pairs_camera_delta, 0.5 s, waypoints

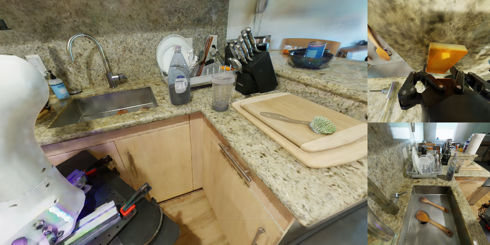R -785 -71 836, -1 34 94, -99 12 -6, 79. Camera 516, -7 -83 -55

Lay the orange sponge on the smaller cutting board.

position x=+1 y=+1 z=+0 rotation rx=-0.2 ry=-0.5 rz=-0.4 grip=-40
